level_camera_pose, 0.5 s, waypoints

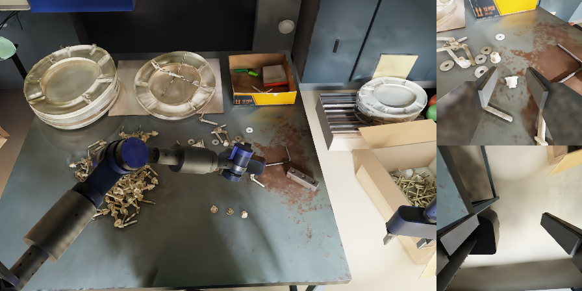R 549 968 420, -1 100 1, 99 1 -13, 90. L 116 1038 811, 25 62 74, 95 1 -32, 40. Camera 1086, 0 77 63, 100 0 0
R637742355499600501599501487090 L529760453525562574595501468040

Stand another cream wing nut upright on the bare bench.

L530762453517562577597501477039
